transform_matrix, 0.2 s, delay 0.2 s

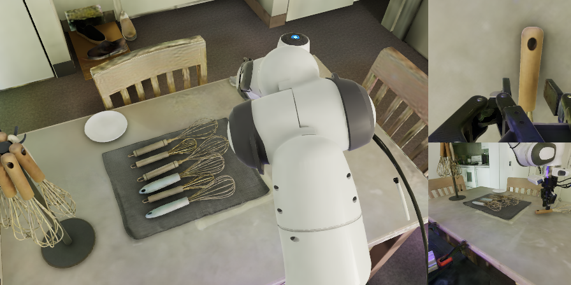R 650 -301 52, 3 -6 -100, 77 63 -1, 41. Camera -28 204 958, 59 -24 -77, -37 -93 0
matrix: -0.632 0.774 0.033 0.650 0.772 0.633 -0.062 -0.301 -0.069 -0.013 -0.998 0.052; gripper: 0.041

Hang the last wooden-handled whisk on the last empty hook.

matrix: -0.636 0.770 0.056 0.659 0.767 0.638 -0.068 -0.303 -0.088 0.000 -0.996 0.030
